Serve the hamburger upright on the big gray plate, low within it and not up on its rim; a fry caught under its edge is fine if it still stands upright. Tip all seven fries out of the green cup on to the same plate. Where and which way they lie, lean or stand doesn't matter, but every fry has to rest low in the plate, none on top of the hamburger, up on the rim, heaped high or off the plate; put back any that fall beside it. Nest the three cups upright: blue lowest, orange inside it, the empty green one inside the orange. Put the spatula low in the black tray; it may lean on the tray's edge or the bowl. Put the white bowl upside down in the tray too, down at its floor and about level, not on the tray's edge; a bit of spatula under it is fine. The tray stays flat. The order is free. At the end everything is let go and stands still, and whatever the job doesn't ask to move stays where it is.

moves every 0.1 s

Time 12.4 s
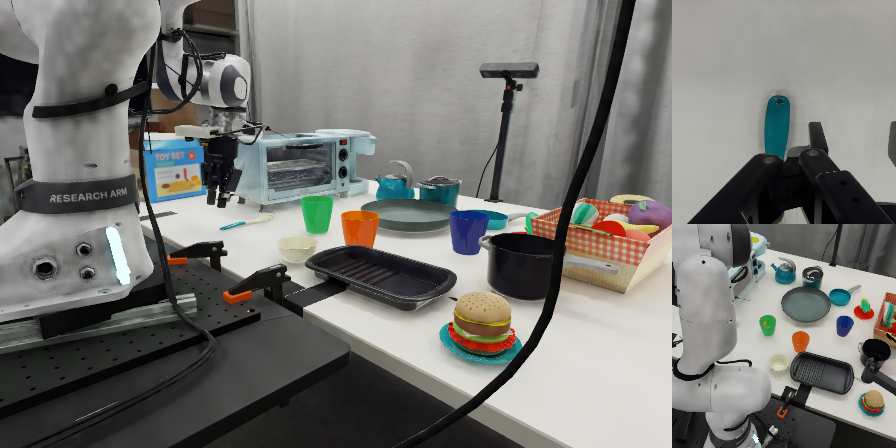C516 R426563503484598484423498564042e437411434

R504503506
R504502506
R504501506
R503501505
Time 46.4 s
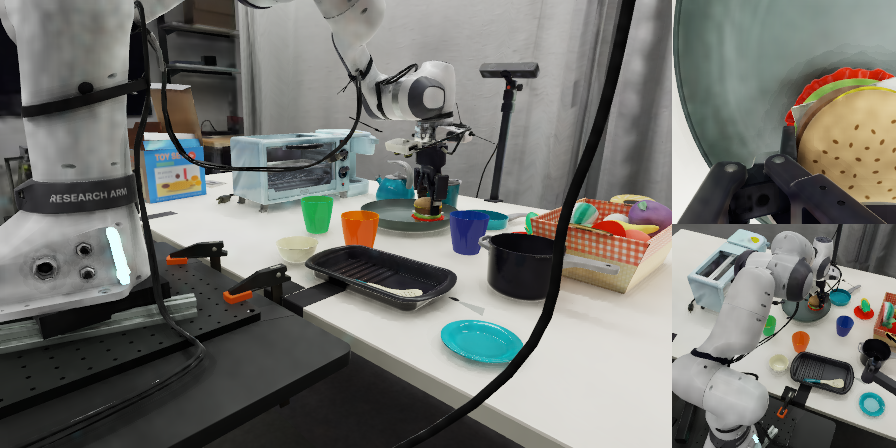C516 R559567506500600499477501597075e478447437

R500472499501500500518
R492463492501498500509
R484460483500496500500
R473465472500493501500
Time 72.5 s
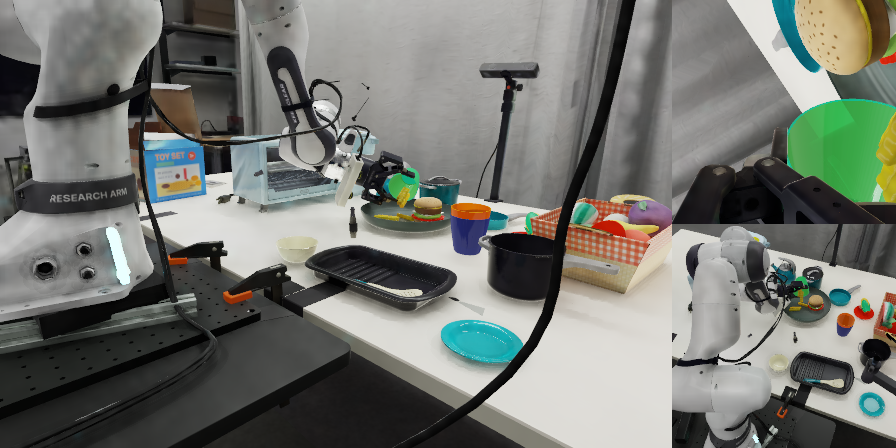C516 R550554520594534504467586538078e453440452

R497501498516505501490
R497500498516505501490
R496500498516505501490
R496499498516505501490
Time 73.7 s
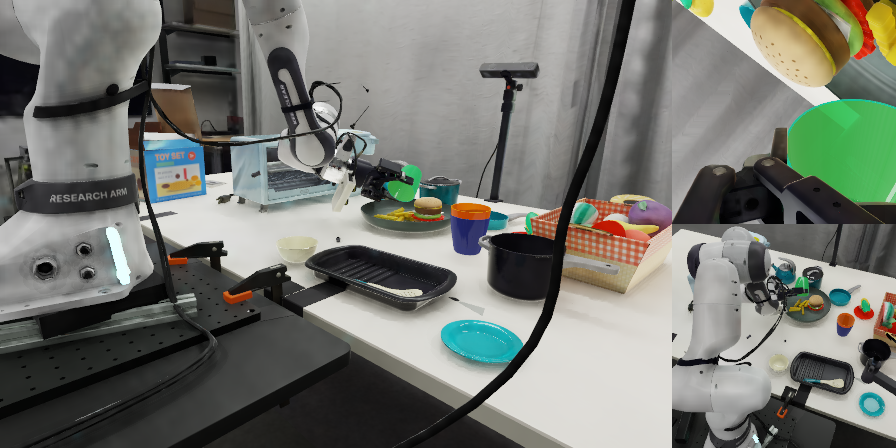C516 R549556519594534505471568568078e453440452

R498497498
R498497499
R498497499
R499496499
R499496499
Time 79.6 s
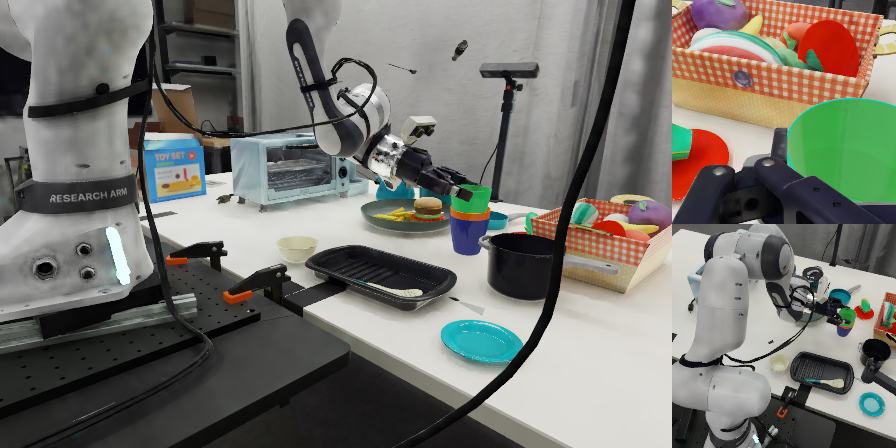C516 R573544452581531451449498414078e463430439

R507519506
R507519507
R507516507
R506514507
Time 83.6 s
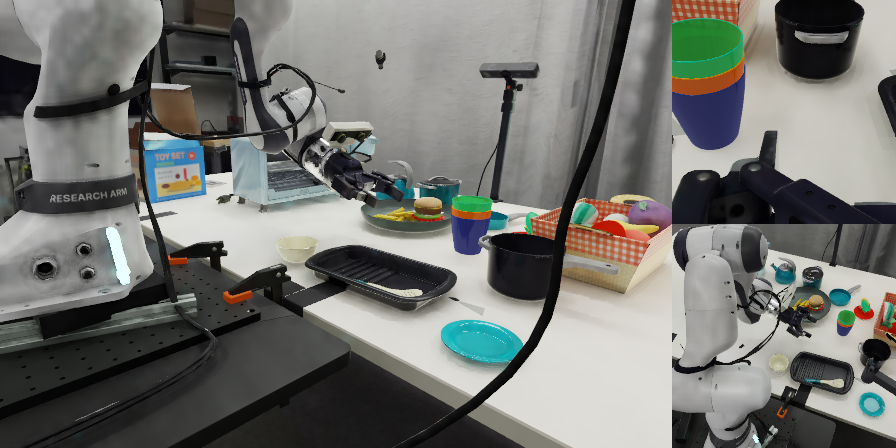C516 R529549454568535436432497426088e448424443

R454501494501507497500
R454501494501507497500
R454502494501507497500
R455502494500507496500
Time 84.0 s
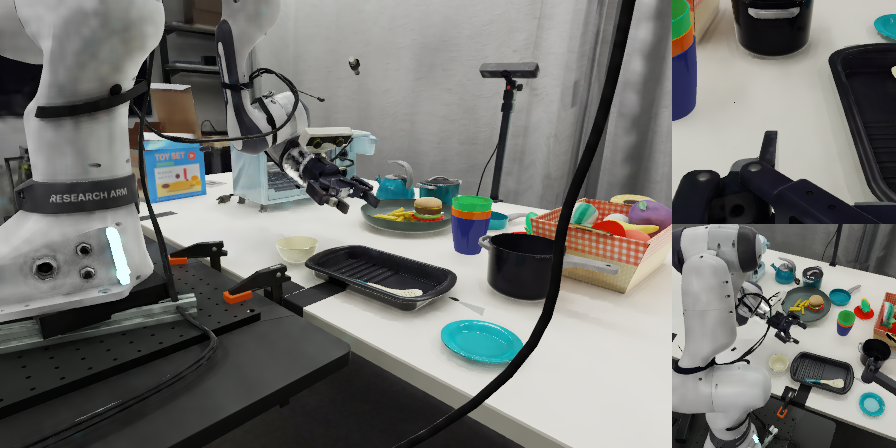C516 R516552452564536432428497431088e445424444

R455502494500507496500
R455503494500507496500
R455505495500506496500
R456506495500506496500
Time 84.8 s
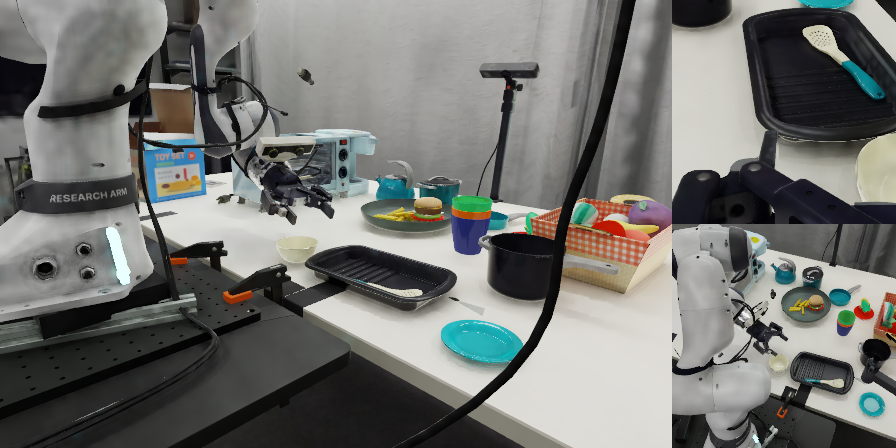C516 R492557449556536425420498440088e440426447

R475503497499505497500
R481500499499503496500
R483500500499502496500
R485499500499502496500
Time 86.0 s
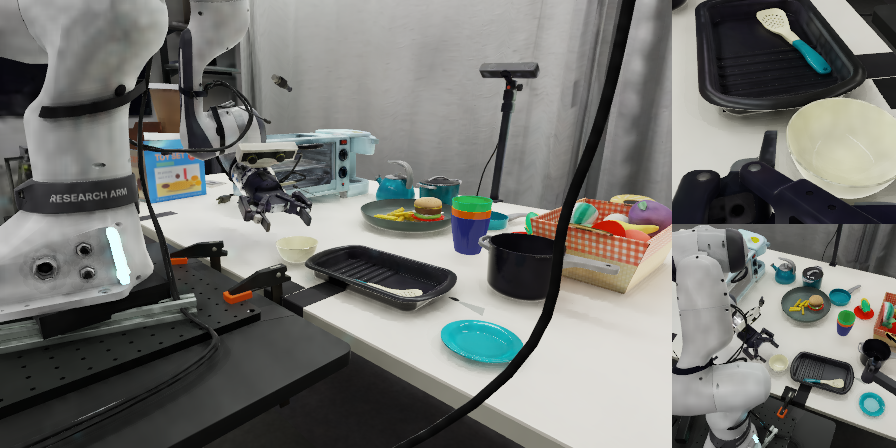C516 R480560448551536422417498445088e438427449

R497496502499501496500
R498496501499501496500
R498496502499501497500
R498496502499501497500
R498497502
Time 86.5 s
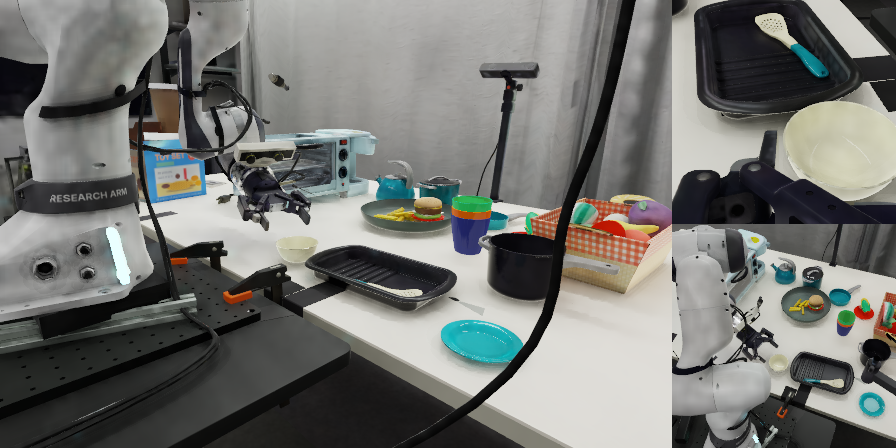C516 R479559448551535422417499445088e438427449

R499499502
hold
hold
hold
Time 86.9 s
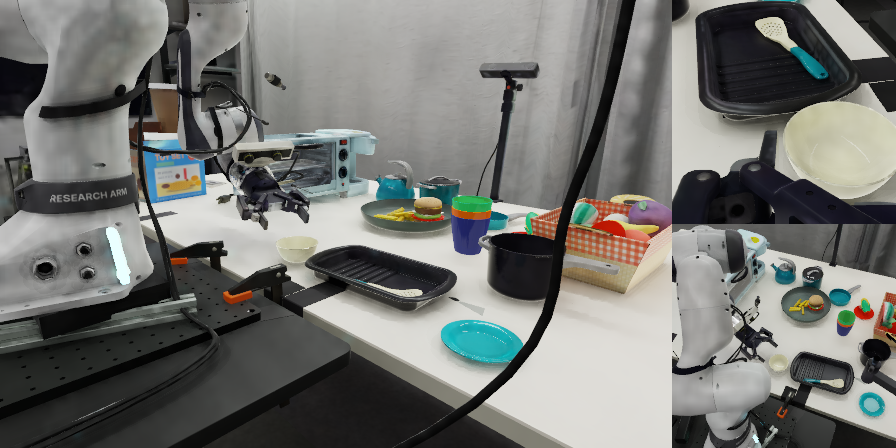C516 R479559448552534421416500445088e438428450

hold
hold
hold
hold
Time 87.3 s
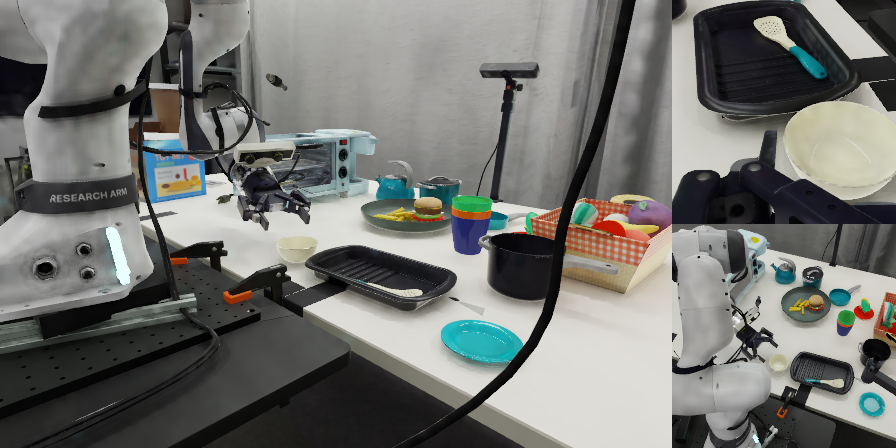C516 R479559448551534421416500446088e438428450

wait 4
R501514499
R502526498
R502531497
R508528492
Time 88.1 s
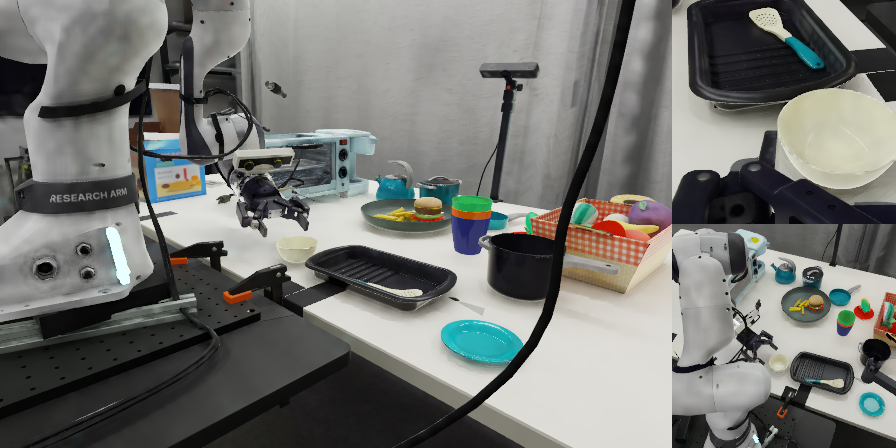C516 R478563447550534420416499446088e439431451

R513520488
R517512486
R518507487
R516505488502497499500
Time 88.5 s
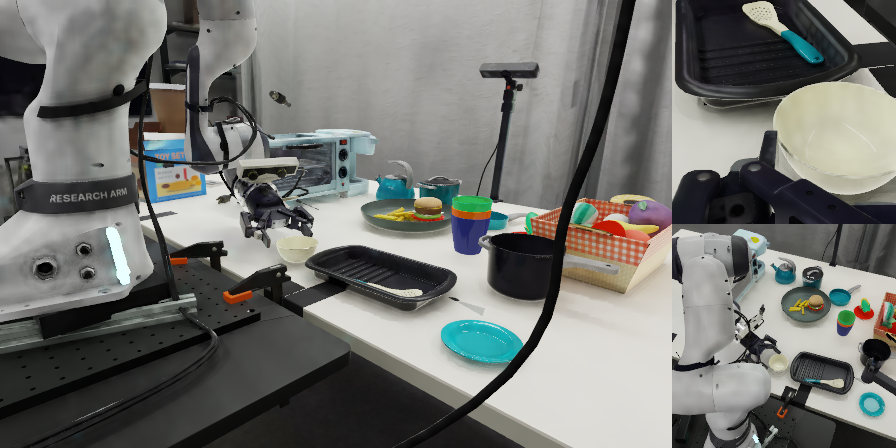C516 R481567443549533419415498448088e441433453

R514504489502497499500
R512503489502497500500
R511503489502497500500
R511502489502497500500
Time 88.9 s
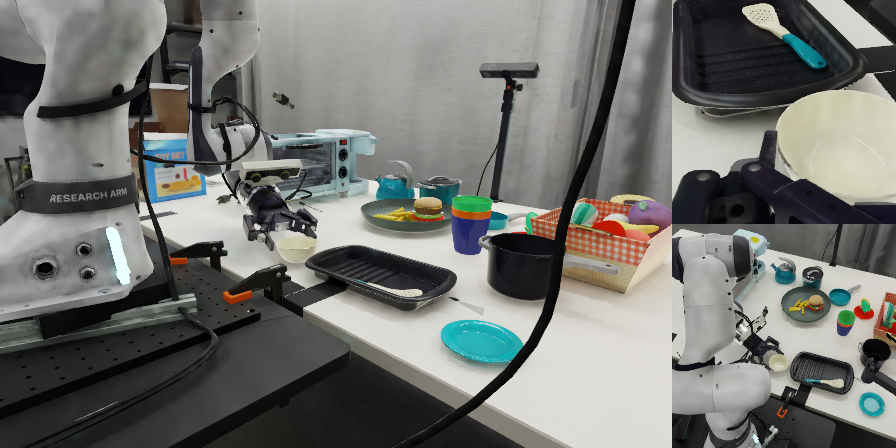C516 R483567441549533419415498447088e442434452

R511502490502497500500
R509501493502497500500
R508501495503497500500
R507501497503497500500
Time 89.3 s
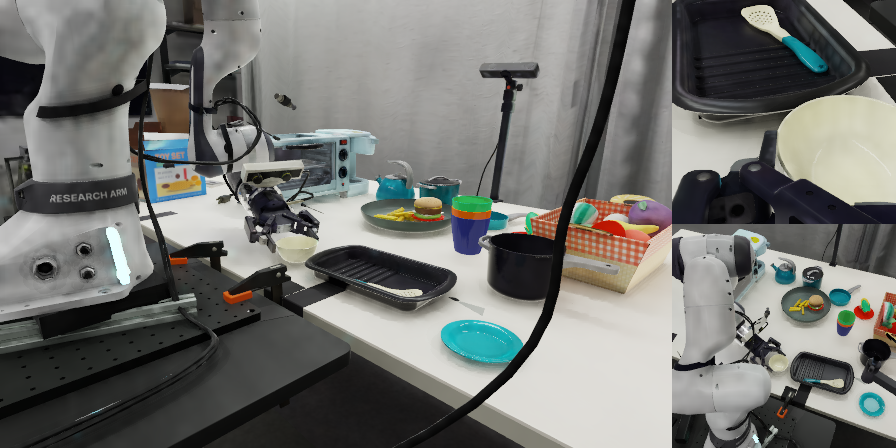C516 R484568439549533419415498447088e443434452

R506500497503497500500
R506500497502497500500
R506499497502497500500
R505498497502497500500
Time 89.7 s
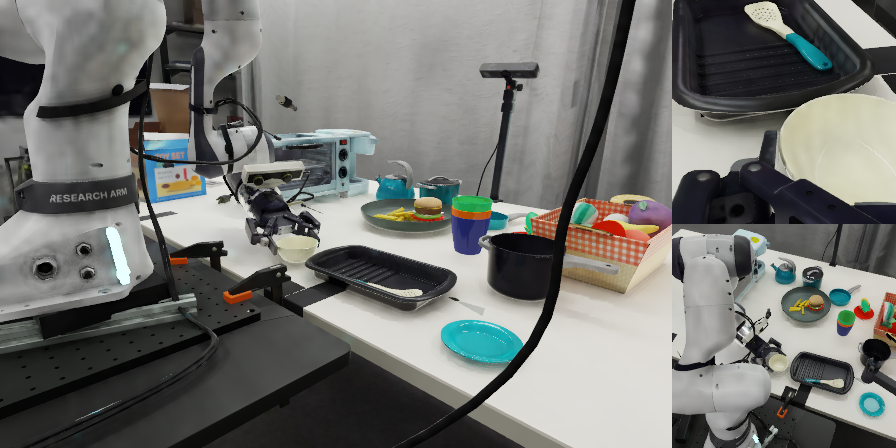C516 R485569439550533420416499446088e443433452

R503497499
R501497500
R500497501
R500498501
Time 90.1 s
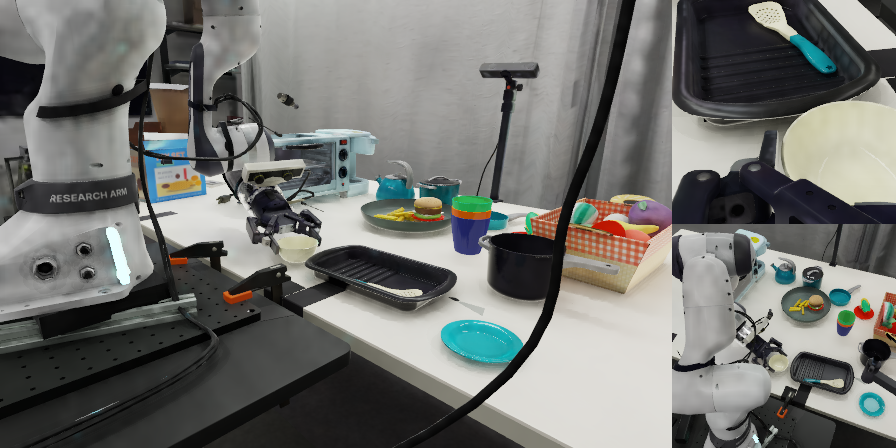C516 R486568438551535421416499445088e442432451

hold
hold
hold
hold
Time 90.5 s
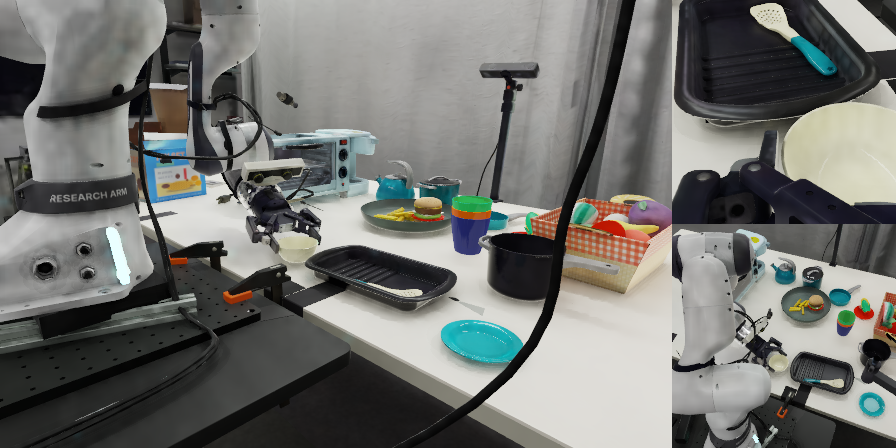C516 R485567438552535422417500445088e442431451

hold
hold
hold
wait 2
R500502501500501500460
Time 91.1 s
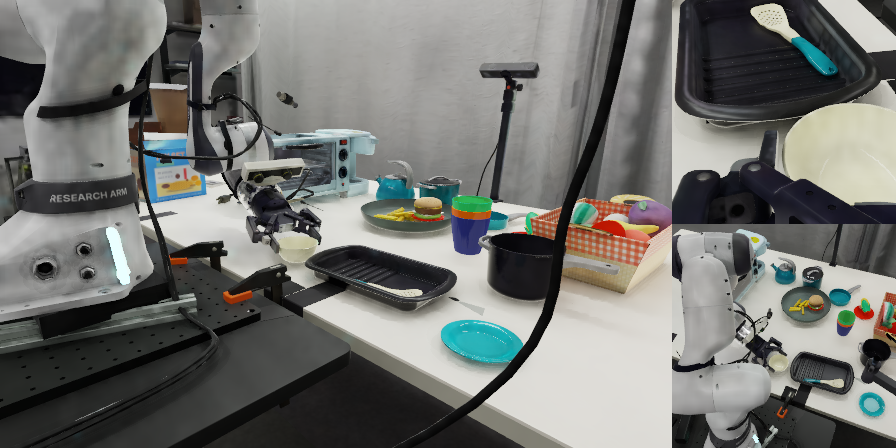C516 R486567438552535422417500445087e442431451

R500502500500501500460
R500501501500501500460
R499501501500501500460
R499487501500501500460
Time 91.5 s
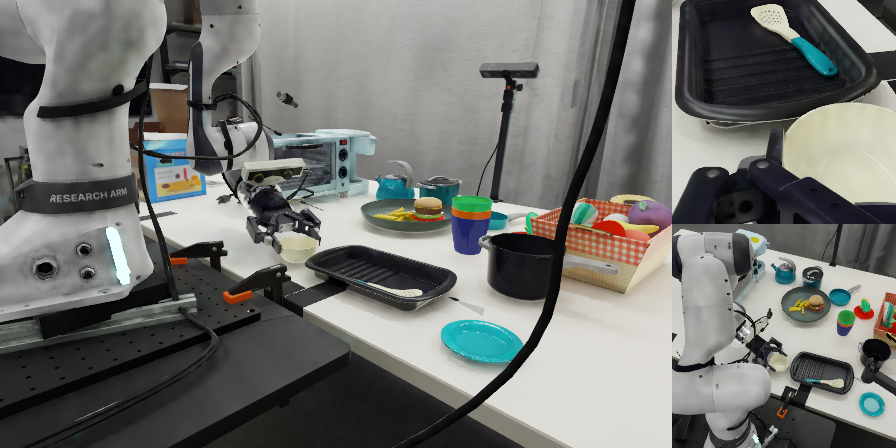C516 R486567438552535422417500445082e442431451

R499473501500501500460
R501461499503504495490
R503452496506508490490
R503453493510512485490
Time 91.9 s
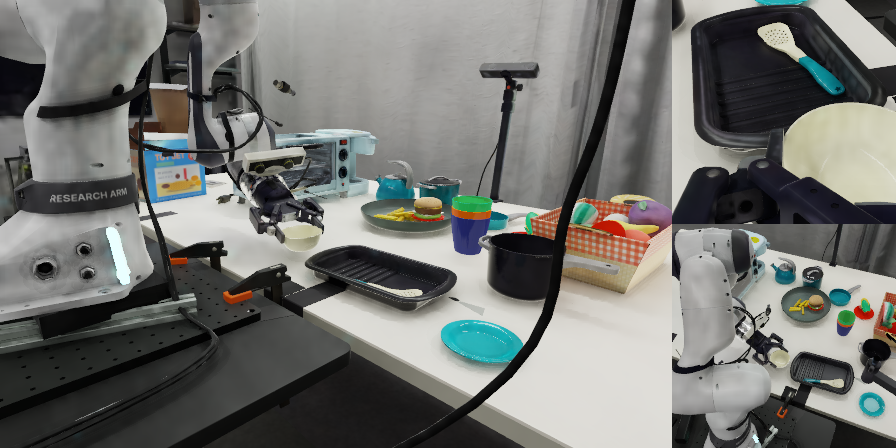C516 R488561439552534422415507447082e441427448

R501459489512515482490
R500468488513517481490
R499476487513517481490
R499481487512517480490
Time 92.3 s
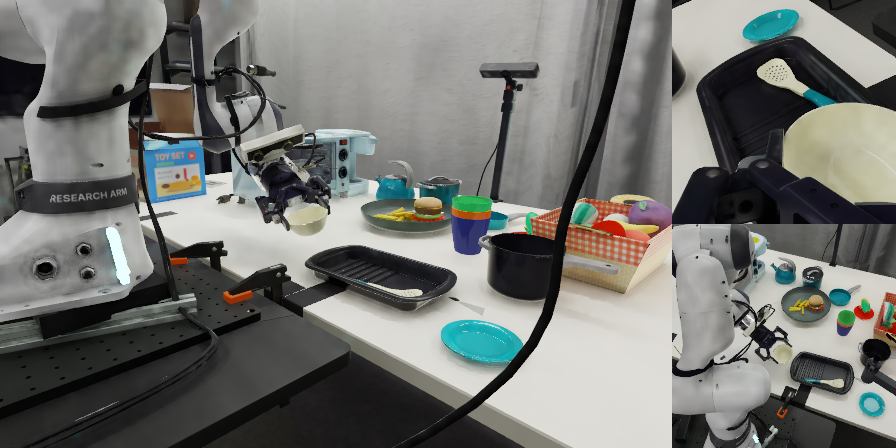C516 R490553438547536419413530462082e441421443

R499484488512517480490
R499486489512518480490
R499486490512518480490
R500487491512518480490
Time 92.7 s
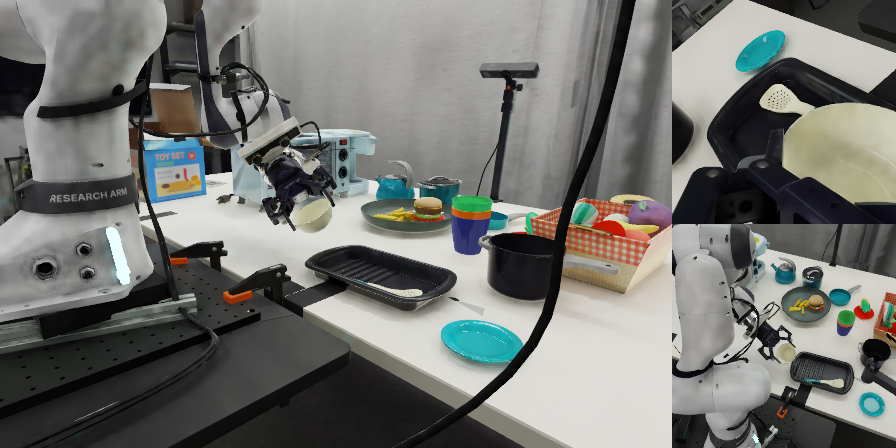C516 R492551435542536417417552481082e441420442

R500488492512518479490
R500489493512517479490
R500490494511517479490
R500491495511517480490
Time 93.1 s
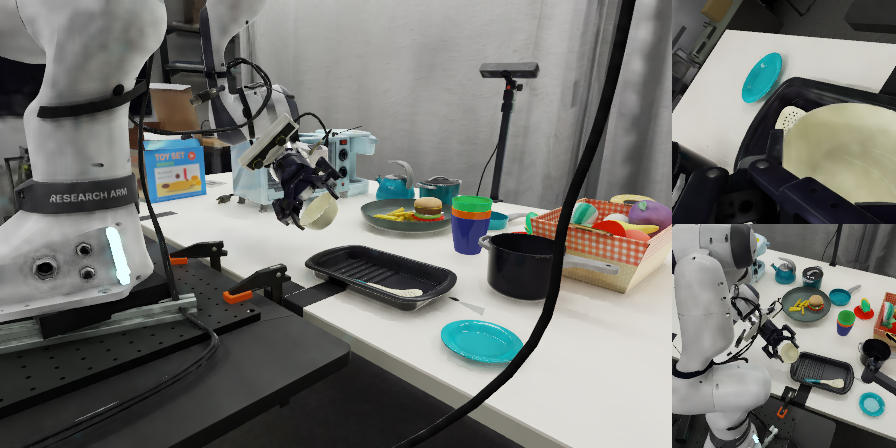C516 R494549433537537415429570499082e441418440

R500492495511518480490
R501493496511518479490
R501494496511518479490
R501494497511518479490
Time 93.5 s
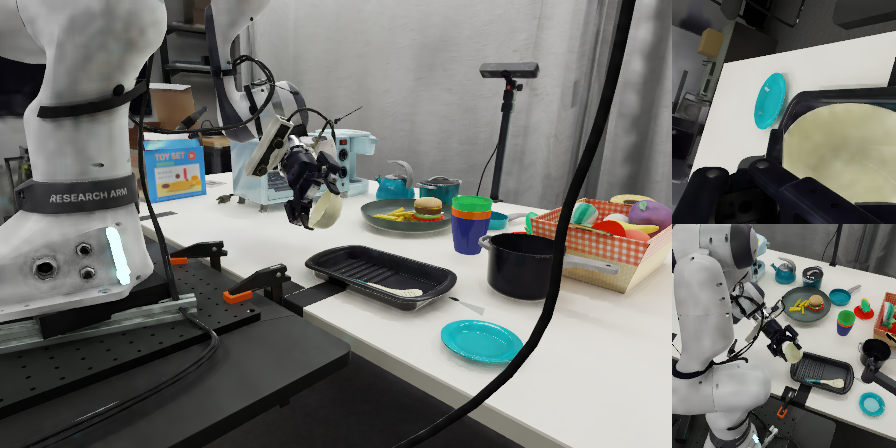C516 R496548430532538413448583517082e442418439

R501495497510518479490
R501495497510518479490
R501496497509518479490
R501496497509518479490
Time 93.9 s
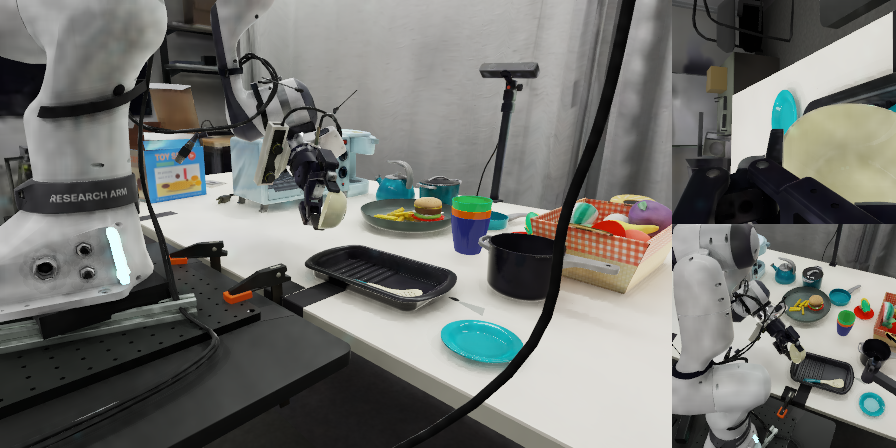C516 R498547429527539412471590532082e443418439

R501497497509519479490
R502497497508519479490
R502498497508519479490
R502499498507518479490
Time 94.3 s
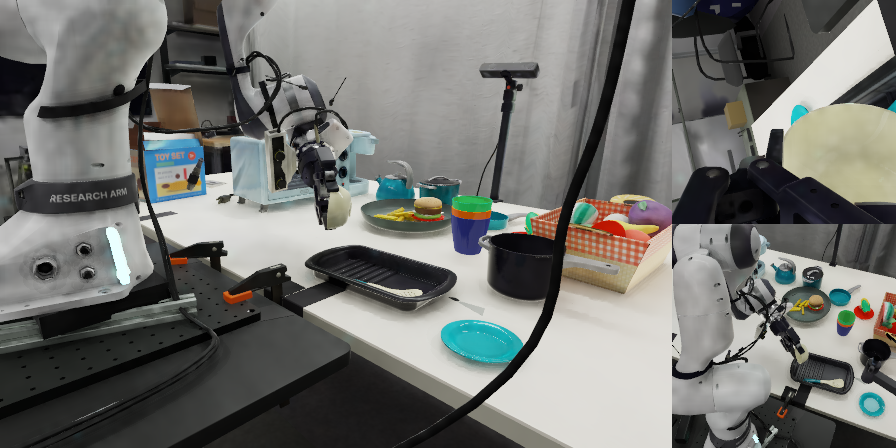C516 R501547427521541411499591542082e443418439

R502500498507518479490
R501501498506518479490
R502502498506519479490
R502504498505519479490
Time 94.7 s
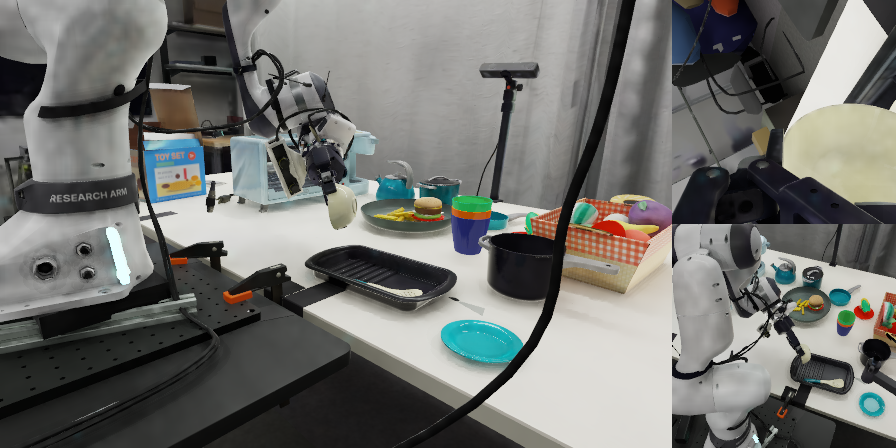C516 R502547425516543411526585546082e444418438

R503505498505519479490
R503506498504519479490
R503507498504519479490
R504507498503519479490
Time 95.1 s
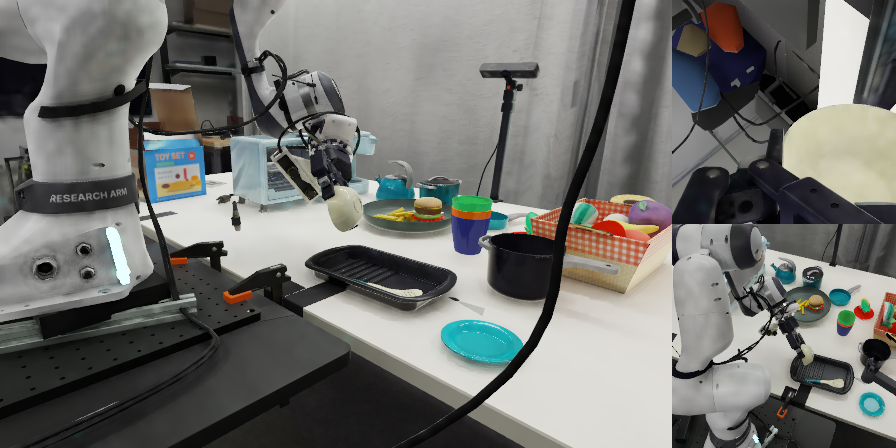C516 R504548424511545411553573543082e445419439

R504507498503519479490
R504508498502519479490
R504509498502519479490
R504509498502519479490
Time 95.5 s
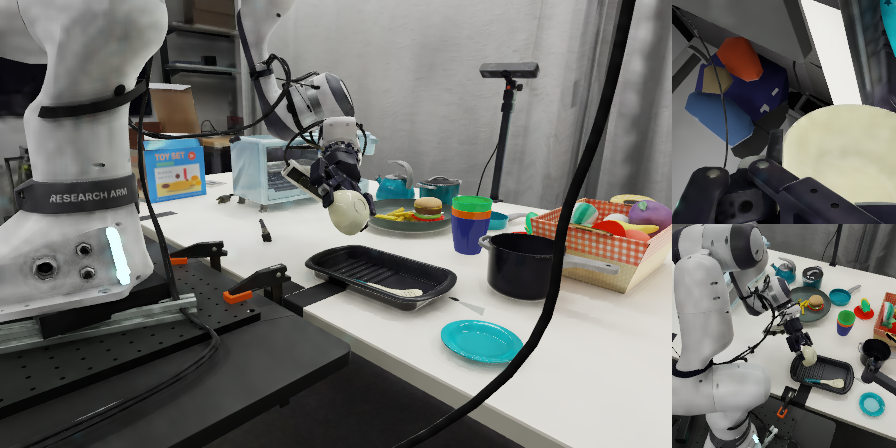C516 R506549422505546411575557534082e446420440

R504510498502519479490
R504510498501519479490
R504510498501519479490
R504511499501519479490
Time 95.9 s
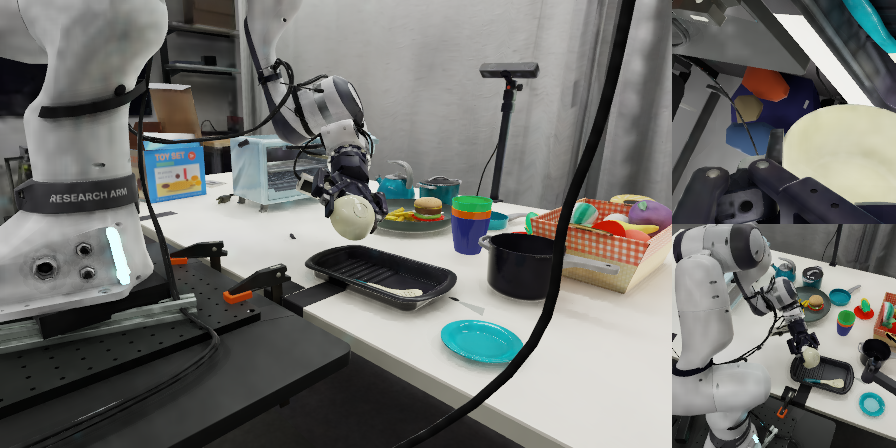C516 R508551420500547412591537520082e447423442

R504511499500519479490
R504512499500519479490
R505512498500519480490
R504512499500518482490
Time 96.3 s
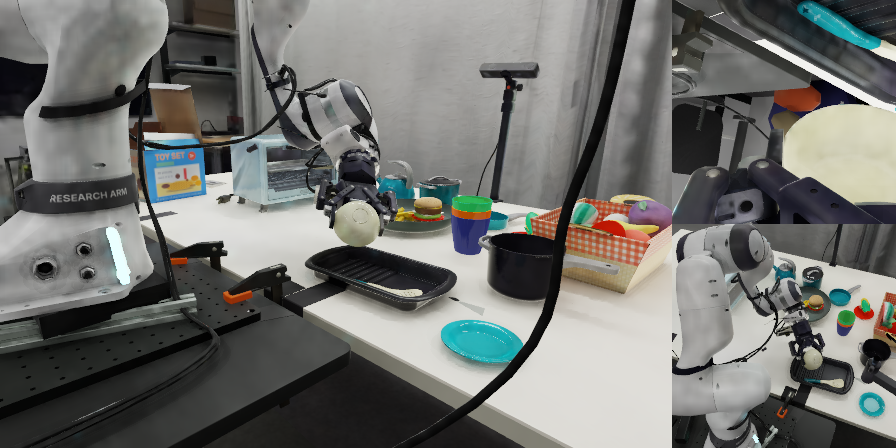C516 R510554419495548413599515503082e448425444

R503511499500516484490
R502509501500512488490
R500508502500510492490
R499506503500507495490e495512511
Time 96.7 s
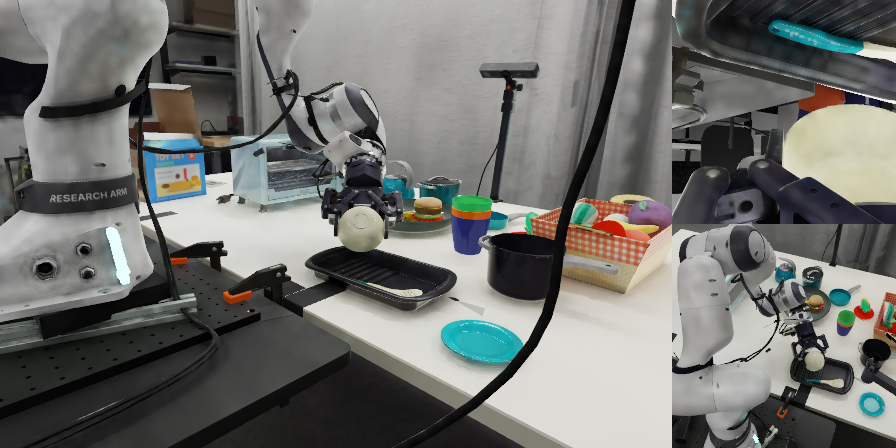C516 R512555418492549413600502492082e448428446

R498505503500505497490e493511512
R498513503500503499490
R497520503
R497524502
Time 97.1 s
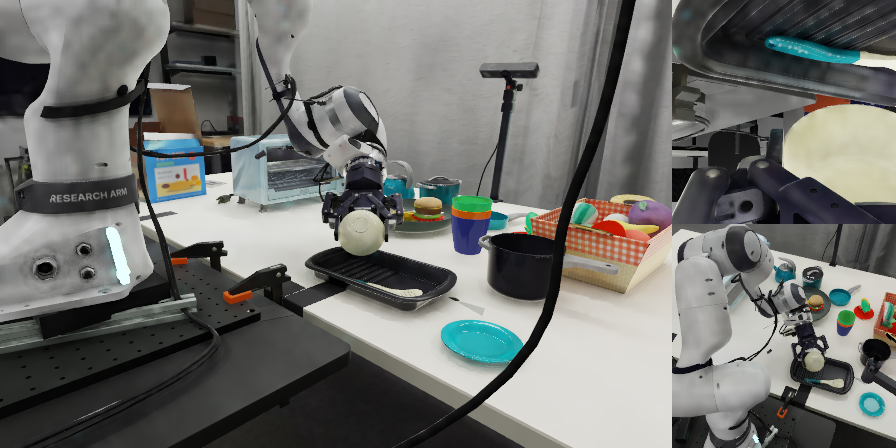C516 R512558418492550414600499490082e447430448

R497520501
R497519502499502502490e498521514
R496517504500503502490e497520514
R497516504
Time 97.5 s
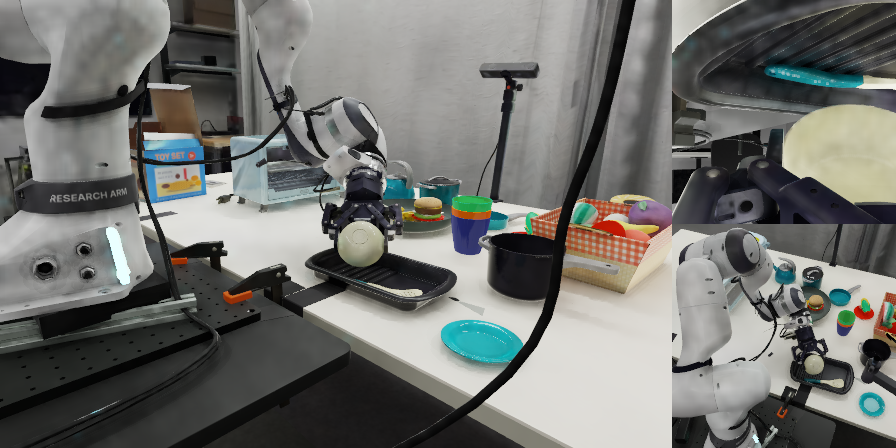C516 R512562418492549413599498489082e447434451

R498515503
R498512502500501503490
R498511502500501504490
R497512502501501504490
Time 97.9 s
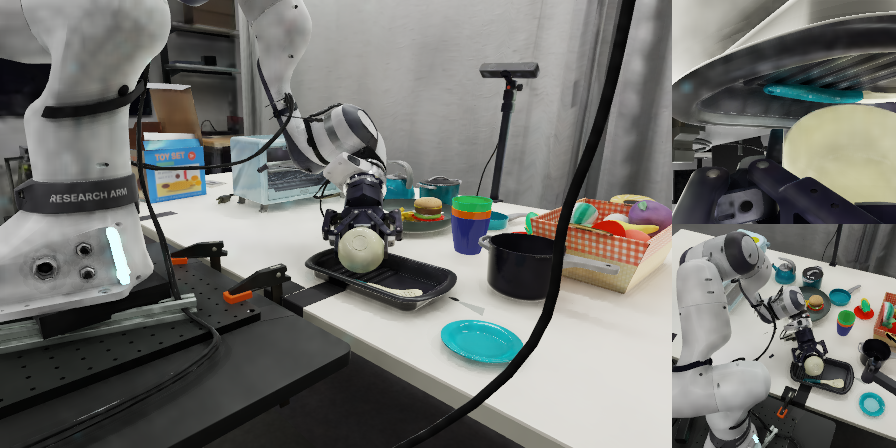C516 R512565418492549413599497489082e447437453

R497512503501501504490e496514509
R496510503501501504490e496512508
R497507502501500504490
R497505502500500504490
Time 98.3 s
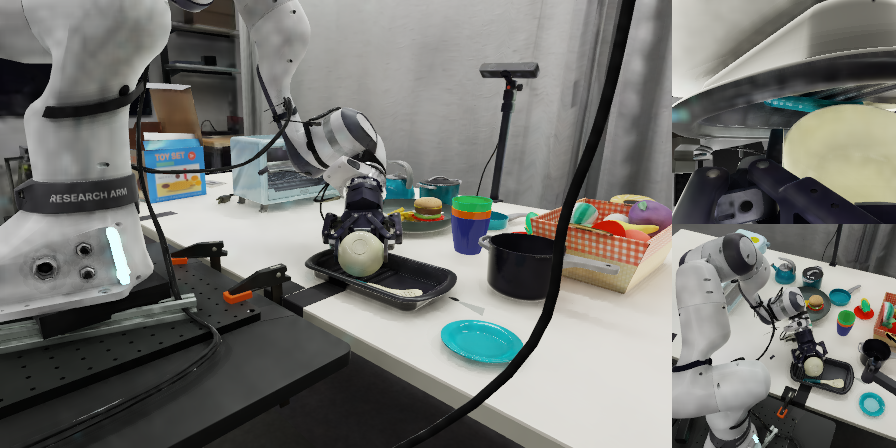C516 R512567418492549413599496489082e446439454

R497504502501500504490
R497504502501501505490
R498503501501501504490
R499502500
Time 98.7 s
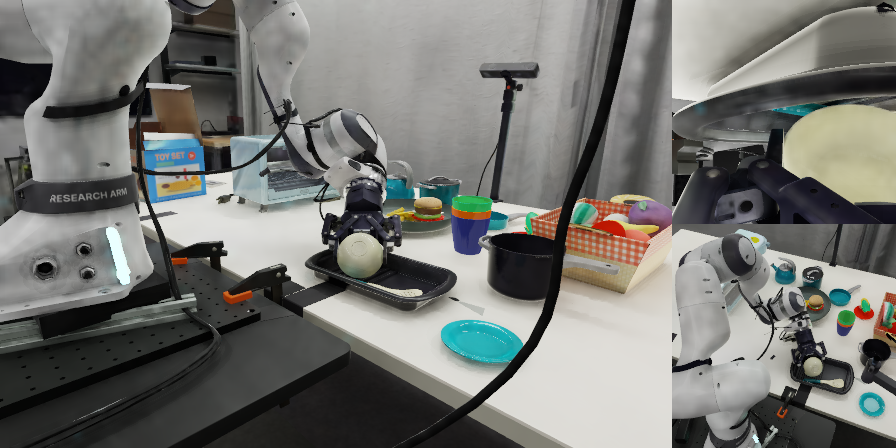C516 R512568419491550414599499489082e445440455

hold
hold
R498499500
R498498500
